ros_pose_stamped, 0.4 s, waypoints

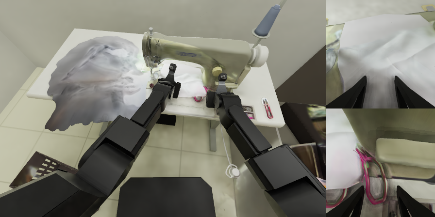R 597 -216 20, 64 -5 -76, -5 -100 3, 50. L 671 -23 18, 71 -26 -65, -34 -94 1, 46. Base. Camera 220 23 580, 50 0 -87, 0 -100 0
right_pose: {position: {x: 0.5972, y: -0.2158, z: 0.0198}, orientation: {x: 0.939, y: -0.020, z: 0.342, w: 0.021}}
right_gripper: {position: 0.0500}
left_pose: {position: {x: 0.6711, y: -0.0234, z: 0.0182}, orientation: {x: 0.896, y: -0.155, z: 0.410, w: 0.076}}
left_gripper: {position: 0.0458}
base: {forward: 0.0000, left: 0.0000, turn_left: 0.000}

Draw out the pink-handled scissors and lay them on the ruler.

right_pose: {position: {x: 0.5969, y: -0.2109, z: 0.0186}, orientation: {x: 0.940, y: -0.021, z: 0.340, w: 0.014}}
right_gripper: {position: 0.0513}
left_pose: {position: {x: 0.6703, y: -0.0146, z: 0.0125}, orientation: {x: 0.899, y: -0.155, z: 0.403, w: 0.070}}
left_gripper: {position: 0.0459}
base: {forward: 0.0000, left: -0.0002, turn_left: 0.000}
